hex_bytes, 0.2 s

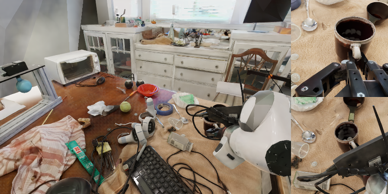R 298 432 437, 11 57 81, 99 -13 -4, 15. Camera 514, 0 52 85, 100 1 0

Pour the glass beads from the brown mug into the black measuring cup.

8DA7E37886AC6C9820FF2
